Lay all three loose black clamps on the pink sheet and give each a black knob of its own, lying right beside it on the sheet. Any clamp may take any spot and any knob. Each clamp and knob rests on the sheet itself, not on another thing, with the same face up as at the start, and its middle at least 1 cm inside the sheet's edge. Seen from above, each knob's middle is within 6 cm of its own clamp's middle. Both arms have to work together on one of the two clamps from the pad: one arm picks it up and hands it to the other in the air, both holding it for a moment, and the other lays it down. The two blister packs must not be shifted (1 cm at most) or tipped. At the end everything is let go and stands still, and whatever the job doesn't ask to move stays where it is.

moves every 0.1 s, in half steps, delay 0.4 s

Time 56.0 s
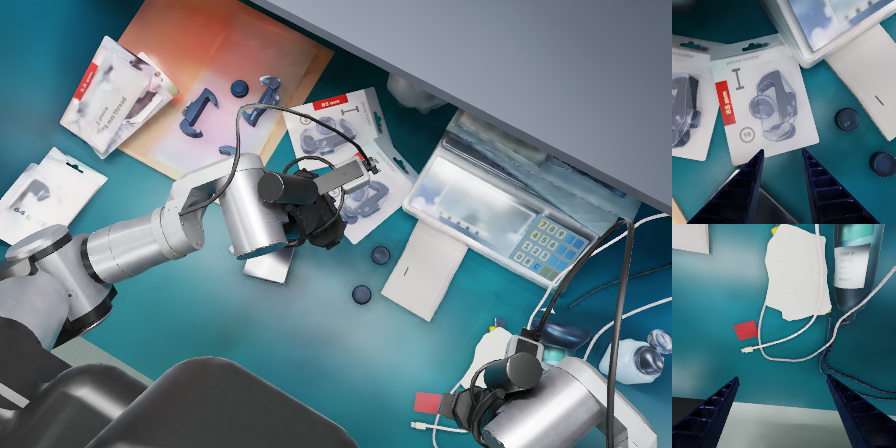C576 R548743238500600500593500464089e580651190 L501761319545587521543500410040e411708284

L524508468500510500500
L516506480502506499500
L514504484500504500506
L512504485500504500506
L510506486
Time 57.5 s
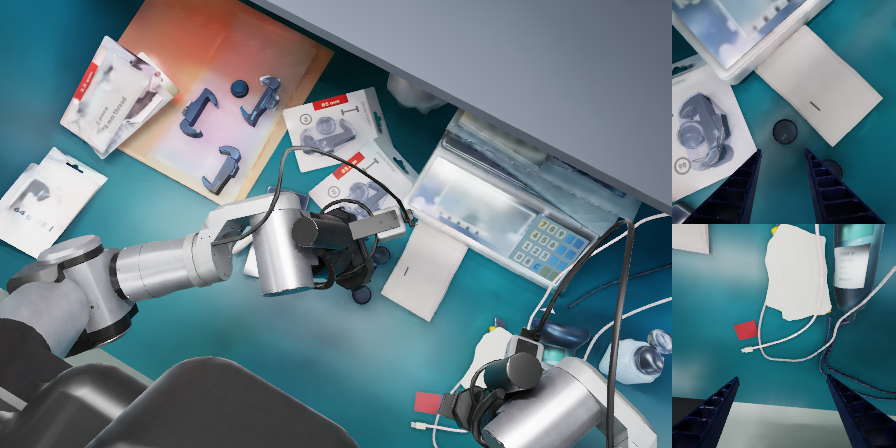C576 R548743238500600500593500464089e580651190 L512764304548586515529500404045e418710281

hold
L508512502500514500500
L517524504500528500500
L513530509501520502500
L510532508501510502500
L511532502
L508530502
L503516501500500500460
L500506500500500500460
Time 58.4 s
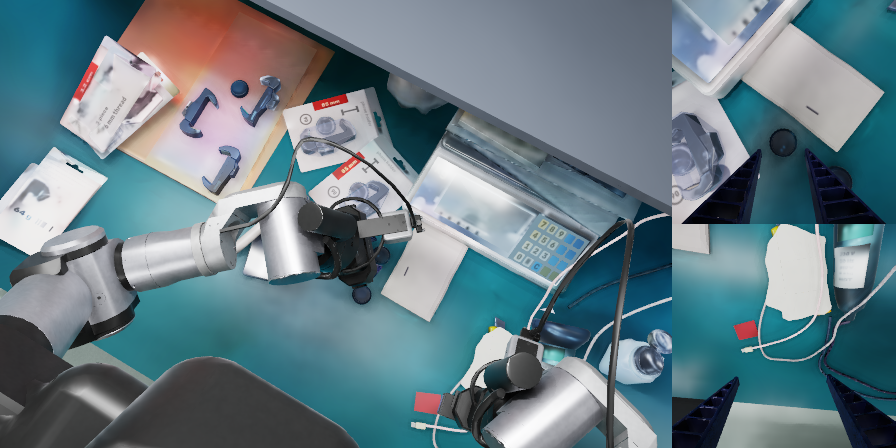C576 R548743238500600500593500464089e580651190 L515769304550586508516500401045e419708284

L500502500500500500468
L500502500500500500470e499494510
L500502500500500500470e500492512
L497502499501500502470
L497484499
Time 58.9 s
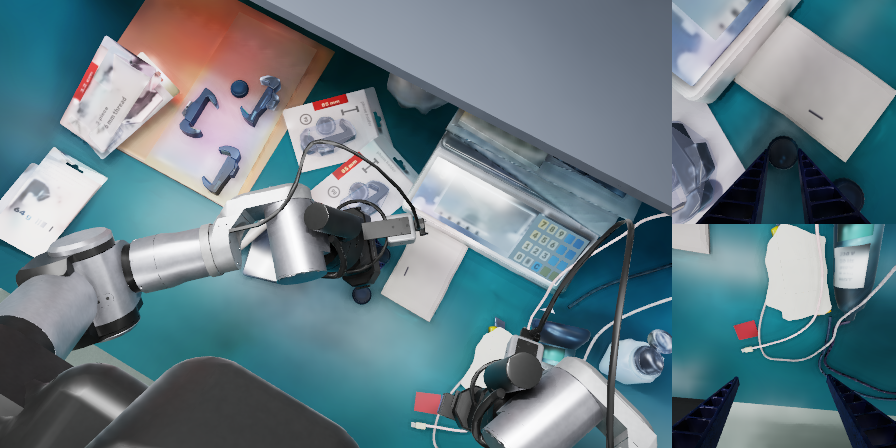C576 R548743238500600500593500464089e580651190 L517773305550586507515500401030e421708283

L497466499
L495446508
L491438515
L493460512
L500484504
